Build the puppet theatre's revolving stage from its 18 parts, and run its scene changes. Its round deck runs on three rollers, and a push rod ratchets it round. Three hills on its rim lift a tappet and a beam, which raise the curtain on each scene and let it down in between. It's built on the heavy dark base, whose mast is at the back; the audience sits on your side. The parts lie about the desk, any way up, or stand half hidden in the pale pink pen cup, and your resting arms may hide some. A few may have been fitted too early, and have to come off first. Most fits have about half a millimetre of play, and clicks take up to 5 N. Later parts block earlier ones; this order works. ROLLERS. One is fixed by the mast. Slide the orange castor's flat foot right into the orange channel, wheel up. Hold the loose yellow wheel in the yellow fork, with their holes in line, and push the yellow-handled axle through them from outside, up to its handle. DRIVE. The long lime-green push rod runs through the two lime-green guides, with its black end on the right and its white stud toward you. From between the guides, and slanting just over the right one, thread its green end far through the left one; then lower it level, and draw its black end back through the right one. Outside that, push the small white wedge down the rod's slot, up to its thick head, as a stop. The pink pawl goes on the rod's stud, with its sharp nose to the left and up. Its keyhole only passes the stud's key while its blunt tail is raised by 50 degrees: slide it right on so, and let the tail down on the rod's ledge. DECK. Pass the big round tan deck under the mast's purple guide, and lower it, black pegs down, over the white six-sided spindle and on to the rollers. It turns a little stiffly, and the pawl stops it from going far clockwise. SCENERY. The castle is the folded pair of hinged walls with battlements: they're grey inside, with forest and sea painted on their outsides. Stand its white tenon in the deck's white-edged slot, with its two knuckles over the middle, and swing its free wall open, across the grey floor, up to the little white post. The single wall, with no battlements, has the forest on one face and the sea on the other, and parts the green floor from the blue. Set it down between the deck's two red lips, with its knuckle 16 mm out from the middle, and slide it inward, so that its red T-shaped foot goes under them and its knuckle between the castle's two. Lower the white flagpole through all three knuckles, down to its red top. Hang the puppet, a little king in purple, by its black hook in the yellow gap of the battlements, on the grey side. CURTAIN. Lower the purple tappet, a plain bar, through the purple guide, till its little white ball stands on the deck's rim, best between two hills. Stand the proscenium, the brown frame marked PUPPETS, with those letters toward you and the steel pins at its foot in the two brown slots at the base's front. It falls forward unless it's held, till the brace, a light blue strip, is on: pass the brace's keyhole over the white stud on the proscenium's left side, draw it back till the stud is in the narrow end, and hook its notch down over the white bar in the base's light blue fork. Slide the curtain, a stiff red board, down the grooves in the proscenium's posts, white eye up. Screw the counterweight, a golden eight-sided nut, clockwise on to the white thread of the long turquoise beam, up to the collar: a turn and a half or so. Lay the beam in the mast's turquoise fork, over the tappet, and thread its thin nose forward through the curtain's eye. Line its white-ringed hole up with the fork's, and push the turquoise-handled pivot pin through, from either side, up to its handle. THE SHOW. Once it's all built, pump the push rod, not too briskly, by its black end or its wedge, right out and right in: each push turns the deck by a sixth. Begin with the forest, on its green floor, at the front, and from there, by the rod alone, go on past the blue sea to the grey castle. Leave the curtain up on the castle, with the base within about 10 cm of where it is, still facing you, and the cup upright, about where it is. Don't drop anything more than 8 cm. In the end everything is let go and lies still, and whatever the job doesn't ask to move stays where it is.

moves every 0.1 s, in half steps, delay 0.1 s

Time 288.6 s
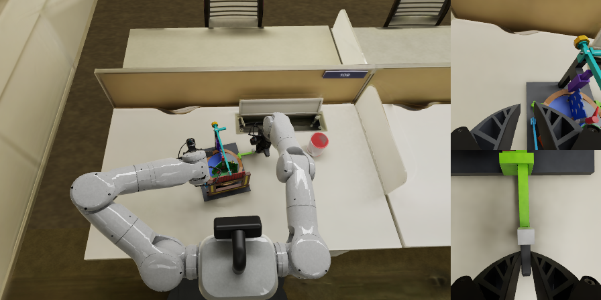C560 R545813426479598500478495597010e562713355 L468755393485577562597498525026e409683321

R461500490
R459500490
R457500490
R453500489
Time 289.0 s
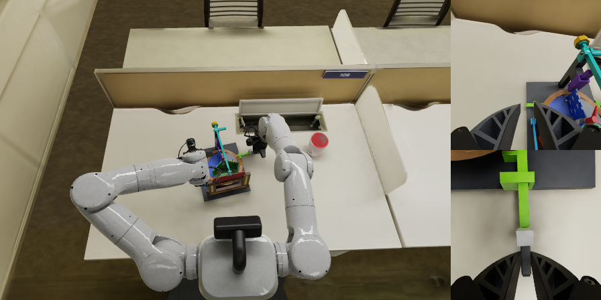C560 R540813425480598501478495597010e560711355 L468755393485577562597498525026e409683321

R451500489
R453498489
R457498490
R459498490
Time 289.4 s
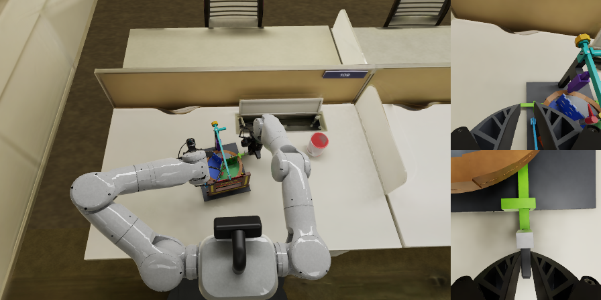C560 R534813423480598500478495597010e557710355 L468755393485577562597498525026e409683321

R469498493
R478498496
R496498500
R510498503500498504504
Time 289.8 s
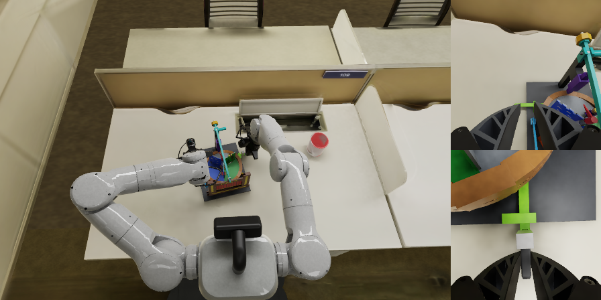C560 R532813422479598500477495597010e557710355 L468755393485577562597498525026e409683321

R523498506
R537498508
R548500513
R554500515
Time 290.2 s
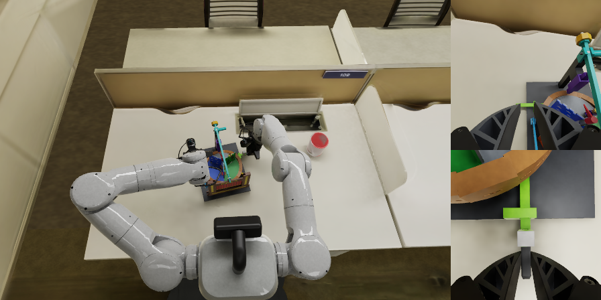C560 R535813423476597500476494597010e559710355 L468755393485577562597498525026e409683321

R556500515
R550500513
R543500512
R539500510
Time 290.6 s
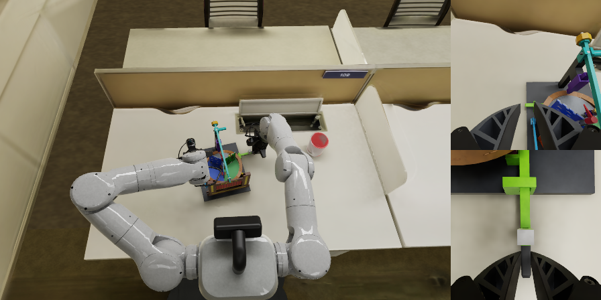C560 R542813425476597500476494597010e562713355 L468755393485577562597498525026e409683321

R533500509
R529500507
R521498506
R517498504
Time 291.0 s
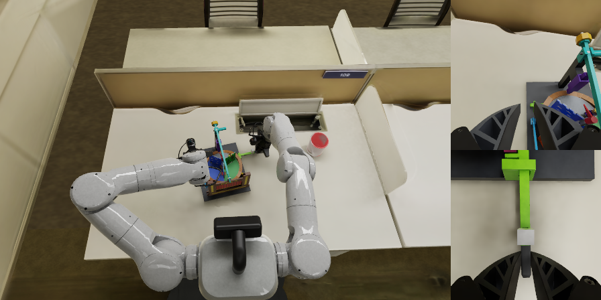C560 R545813426476597500476494597010e563714355 L468755393485577562597498525026e409683321

R512500503
R512500503
R512498503
R512498503
R510500503
R510500503
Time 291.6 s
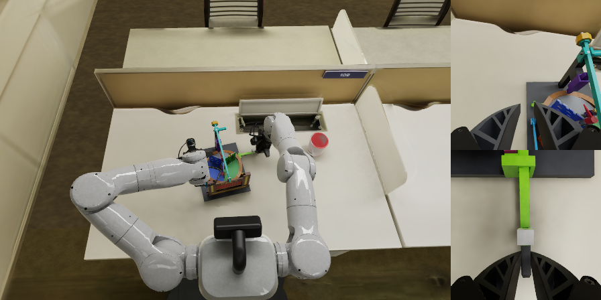C560 R546813426477597500477494597010e563714355 L468755393485577562597498525026e409683321

R508500503
R506498501
R506498501
R506500501
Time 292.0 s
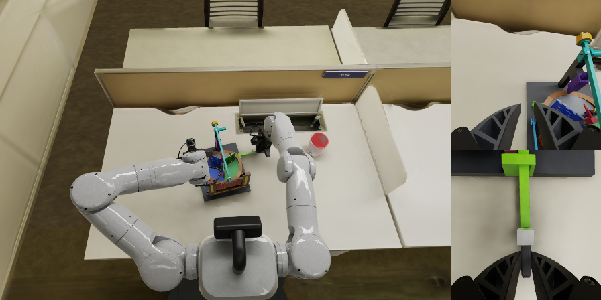C560 R546813426477597500476494597010e563714355 L468755393485577562597498525026e409683321

R506500501
R506498501
R506500501
R506500501
R506498501
R506500501
R502500500502502500500
R496498500506502499500
R492498499506500499500
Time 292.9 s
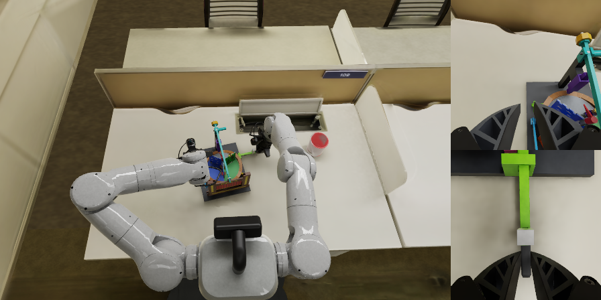C560 R546813426477597502477492597010e563712355 L468755393485577562597498525026e409683321

R485498495504500502500
R480500496
R475500494
R471498493
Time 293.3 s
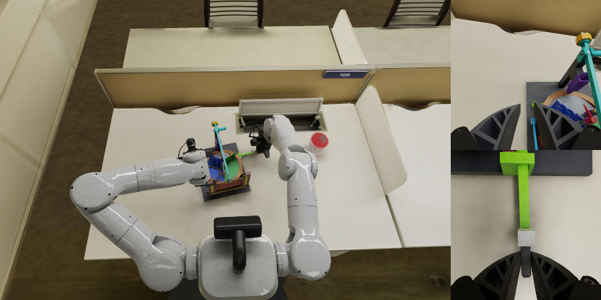C560 R546813426478597505478490597010e563709355 L468755393485577562597498525026e409683321

R467498491
R467500491
R467498491499496506500
R467498491499496506500
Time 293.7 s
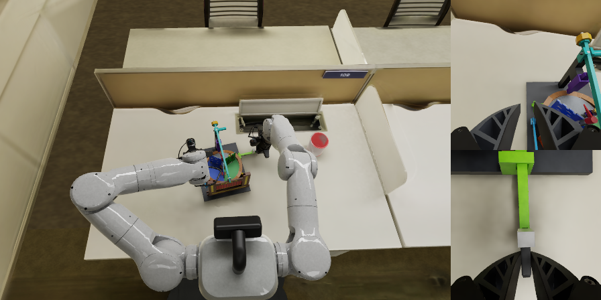C560 R546813426479598506478490597010e563708355 L468755393485577562597498525026e409683321

R467500491499496506500
R467500491499496506500
R467498491497496506500
R467498491497496506500
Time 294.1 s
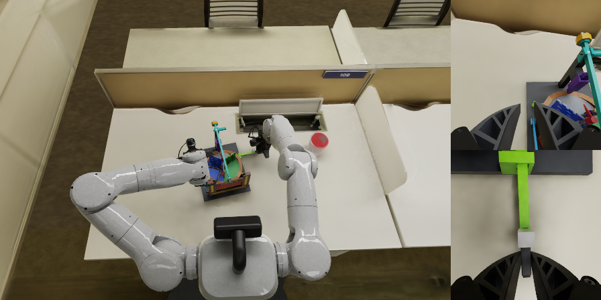C560 R546813426480598506478490597010e563708355 L468755393485577562597498525026e409683321

R467500491497498506500
R467500491499498506500
R467498491499498506500
R469498491497496506500
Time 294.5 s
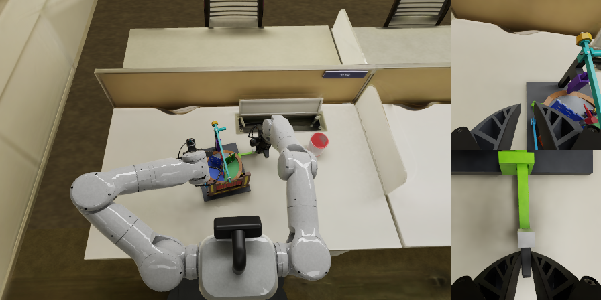C560 R546813426480598506479490597010e563708355 L468755393485577562597498525026e409683321

R469500491497496506500
R469500493499496506500
R469500493499498506500
R469498493499498506500
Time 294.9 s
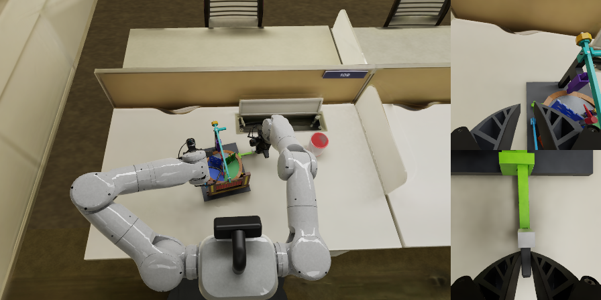C560 R546813426480598506478490597010e563708355 L468755393485577562597498525026e409683321

R485498495497496506509
R500498500497496508500
R498500500499498506515
R498500500500500502515
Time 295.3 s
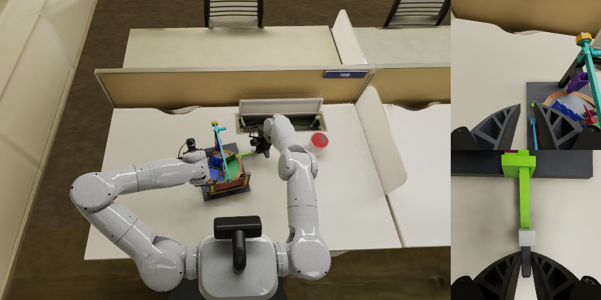C560 R546813427477597505477489597016e563709355 L468755393485577562597498525026e409683321

R495502494498500500509
R495504490
R495504490
R495504490
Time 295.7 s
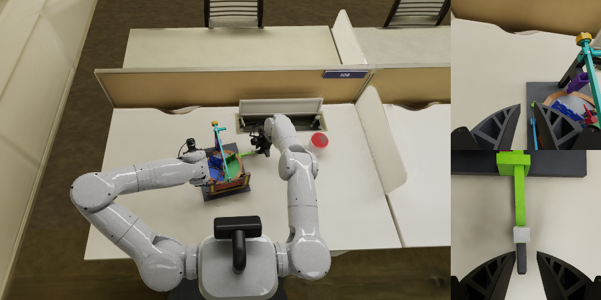C560 R546812427477597505477489597025e564709355 L468755393485577562597498525026e409683321

R495504492
R498486496500494502506
R502470498504488502506
R506468501516472502500
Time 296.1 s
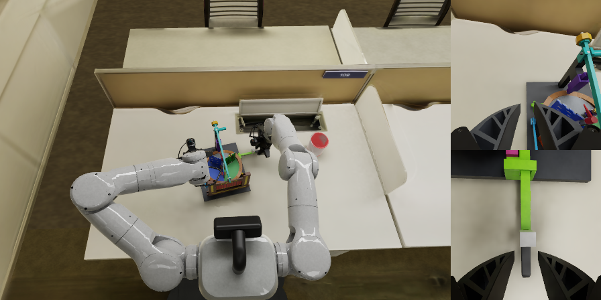C560 R545810426476597505473488596030e564706355 L468755393485577562597498525026e409683321

R504476500522456504500
R503482492524446504500
R503480494528442503500
R503480492528440503500
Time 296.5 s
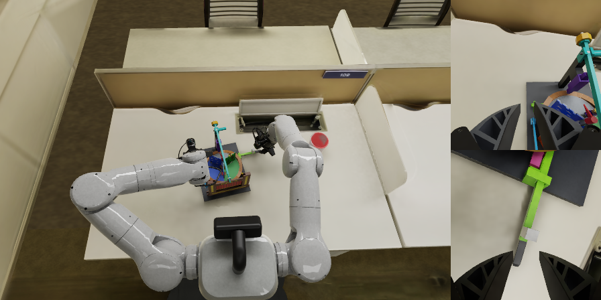C560 R545805426469594514440469574030e564697353 L468755393485577562597498525026e409683321

R503480492529440505500
R499484492527442505500
R497488492526444503500
R491494493529444505500
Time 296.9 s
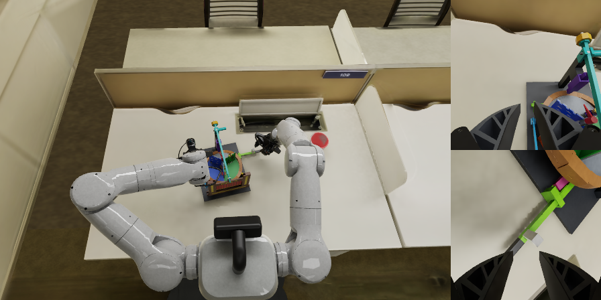C560 R544802425458589517417455532030e565694352 L468755393485577562597498525026e409683321

R487500491527446505500e530508501
R483504490523450506500e526514501
R481504494523456506500
R488502497517468504500
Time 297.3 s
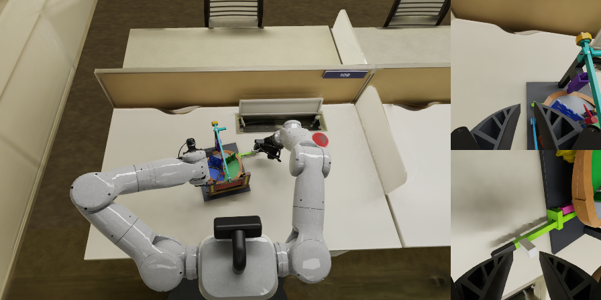C560 R541802424449585516414450490030e569695352 L468755393485577562597498525026e409683321

R492502497510476503500
R498500500506488501500
R502500502
R502500502
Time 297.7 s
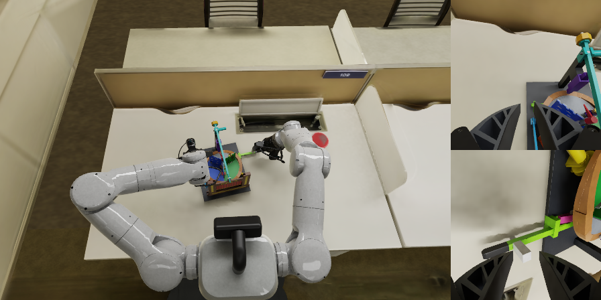C560 R540802423446583514416450479030e570697353 L468755393485577562597498525026e409683321

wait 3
R496512500
R490522503
R484522502500500500492
R480518502502500500492
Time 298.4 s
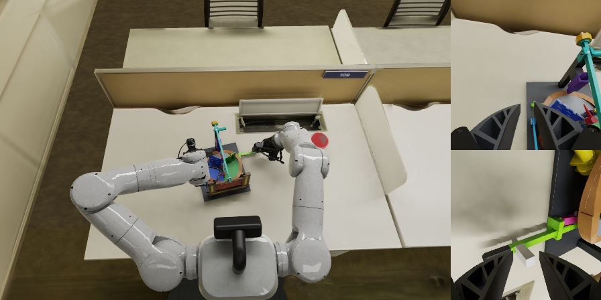C560 R539805423446583514416450479028e569699353 L468755393485577562597498525026e409683321

R482510502502500500495
R484504498
R484500498
R483498496
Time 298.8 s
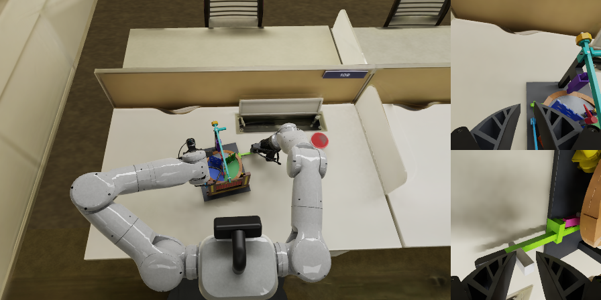C560 R536807423446583515416450479023e568700354 L468755393485577562597498525026e409683321

R484498498
R484498498
R484498498
R485496495
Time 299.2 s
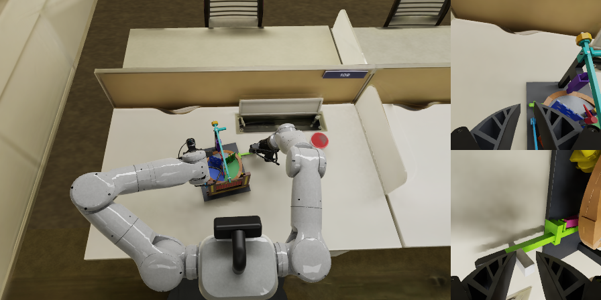C560 R535807423447584515416451479023e567699354 L468755393485577562597498525026e409683321

R488496497
R490498499
R490498499
R490498499
